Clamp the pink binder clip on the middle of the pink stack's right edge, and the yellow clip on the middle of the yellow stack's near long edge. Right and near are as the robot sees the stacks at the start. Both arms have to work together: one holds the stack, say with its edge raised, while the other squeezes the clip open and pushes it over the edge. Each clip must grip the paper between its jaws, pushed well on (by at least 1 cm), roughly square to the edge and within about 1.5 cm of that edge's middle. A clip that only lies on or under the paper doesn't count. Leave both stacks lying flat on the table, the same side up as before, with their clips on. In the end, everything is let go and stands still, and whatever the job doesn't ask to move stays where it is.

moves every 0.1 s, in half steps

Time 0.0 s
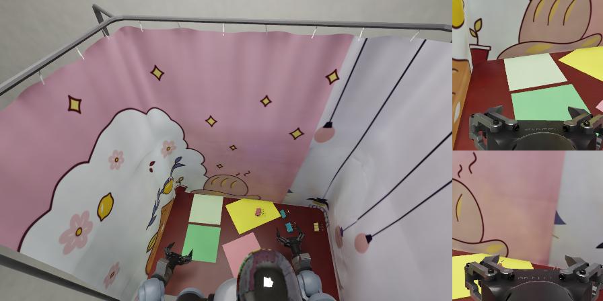C549 R575791370489522597599499511103e588774207 L439796345524556579595504468104e447764200

R496502501508490490466 L524502516498514502467
R490502502514480479467 L547506529498526502468
R494514501514480477476e577482509 L557506538498528502476
R494512501513482481492e570484512 L559510537499526504493e413502546
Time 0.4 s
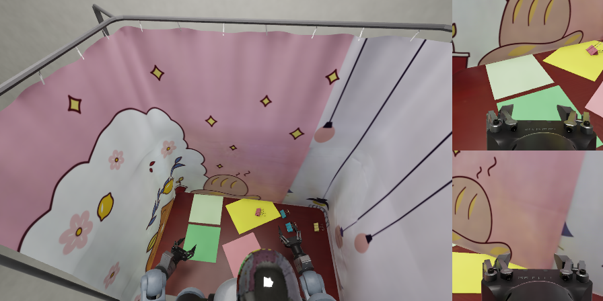C549 R574790370480514597596485522071e597773209 L448797350535558574588506453072e436766207

R492514500509484484500 L552506534499522504500e423496544
R490510500509484484500 L551510532498520502500
R490508502511482484500 L557508538498522502500
R492510502511484484500 L552508536498520502500e436504566
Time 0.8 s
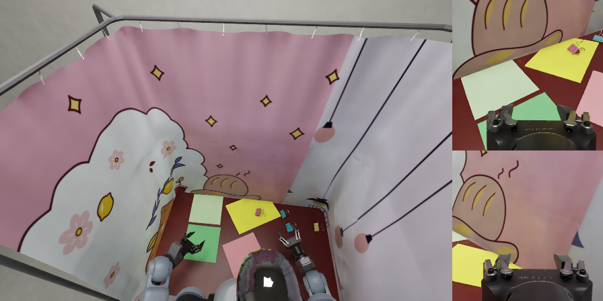C549 R572792370471510595591473531070e604771211 L458798356544559568580507441072e423767216

R493512504511486484500 L550508537499522504500e435500570
R490510502511484484500 L554512536499524504500
R490508502511484484500 L550508537499520504500
R490510502511484484500 L550508537499520504500
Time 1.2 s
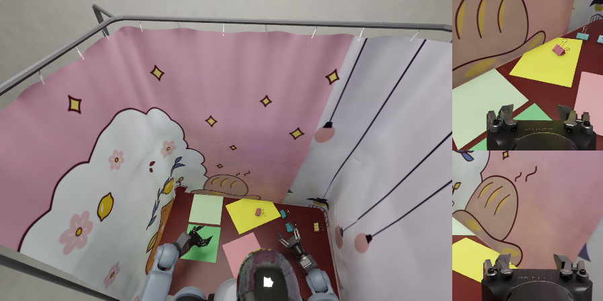C549 R570793371460506591582458539070e610771215 L470800365553561558569509428072e410768234

R486510503511482482500 L555508540499524504500e446492597
R491510504511484484500 L546508538499522504500e451486591
R489510504511484484500 L544510538497520507500
R486514503511484484500 L555512538497522507500
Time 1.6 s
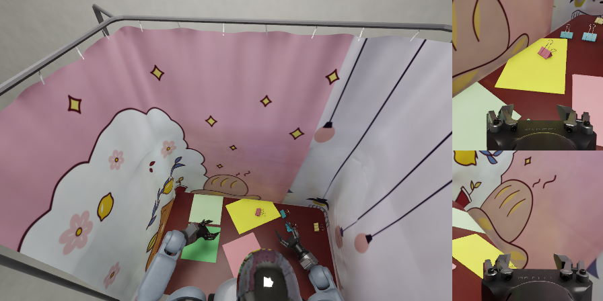C549 R567794371450504586571445544070e615771220 L482802372560564548555510417072e403767253

R488510502511486485500 L546508538499520506500
R488510502511484484500 L544508538499520506500e488490594
R486510503513482481500 L551510543497524507500e495490605
R489508504511484484500 L544508538497520507500
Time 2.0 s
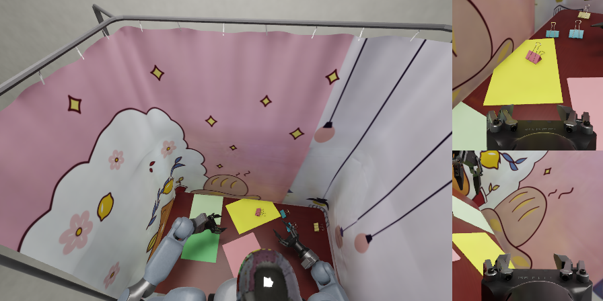C549 R564795372440503580558433546070e619771225 L492803379564568537541512409072e402766273

R488512502509484484500 L543506540499520506500
R486512503513482481500 L553510540497524507500
R489510504511486485500 L545508540497518507500
R489510504509486486500e533490534 L543508540497518507500
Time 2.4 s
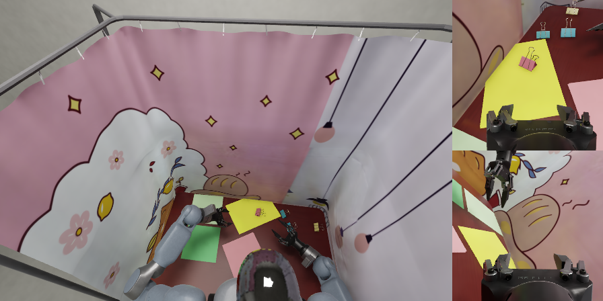C549 R562797372432504573544423546070e622772231 L502805386565571526526512404072e407766291

R486510503513482481500e541484541 L551510541496522509500
R491508504511484484500 L544508538497518507500
R488508502511484485500 L542508538497518507500
R484510501513482481500 L549516539496522509500
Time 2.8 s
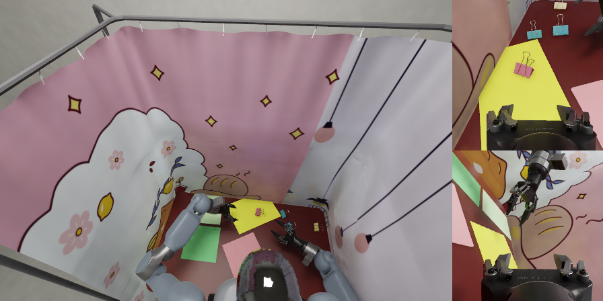C549 R559799372424507564528414543070e628770238 L512807393564575514510510401072e415764307

R491508506511486484500e539478539 L544510536497520507500
R489506504511486485500e546470544 L542514534496518509500
R486514501513482481500 L548520535494522511500e555462583
R488508502509484484500 L547512529495518507500e547460570
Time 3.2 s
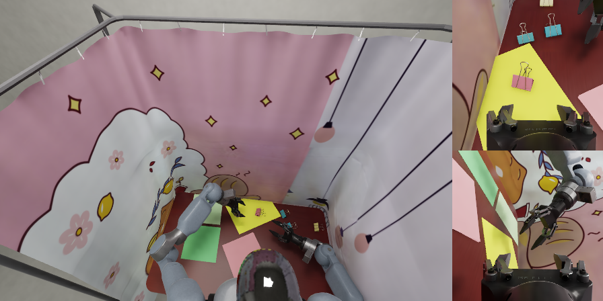C549 R556800373418511556513408538070e634767246 L523810399561579502493508401072e427759323

R493506506509486486500e531476541 L535516532496516509500
R490508502511484484500e538466547 L538520527496518509500
R490510500509486484500 L542516524495516507500
R492504502506492491500 L520510518497508505500
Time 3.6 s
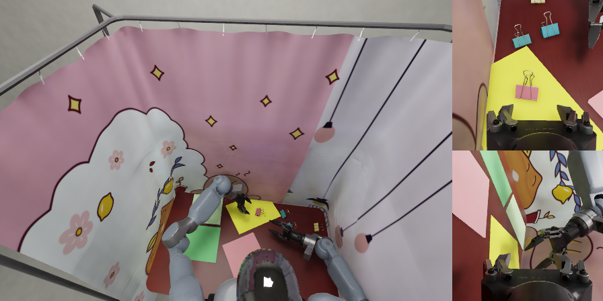C549 R554801374414517549500405532070e639762253 L531812403557582493481505402072e438753334

R494504501505492493500e525472532 L513510516497506505500e527464533
R494506501507492493500e532464536 L517510513497510505500e531458534
R498506502506492491500 L518508517497510507500
R496506499503494493500 L513506514497506505500
